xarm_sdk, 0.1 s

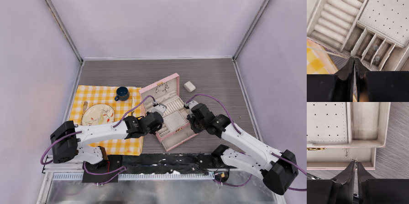R 167 -181 89, 46 25 -85, 48 -88 0, 4. L 174 24 104, 58 -37 -73, -54 -84 -1, 0. Camera -168 20 947, 50 1 -87, 0 -100 -1
right.set_servo_cartesian([167.1, -180.8, 88.9, 180.0, -31.5, 28.7])
right.set_gripper_position(35)
left.set_servo_cartesian([173.7, 24.0, 104.3, -179.4, -43.0, -33.4])
left.set_gripper_position(0)

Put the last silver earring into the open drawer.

right.set_servo_cartesian([167.8, -179.9, 88.1, 180.0, -31.5, 28.7])
right.set_gripper_position(0)
left.set_servo_cartesian([170.4, 25.9, 98.5, -179.4, -41.9, -33.7])
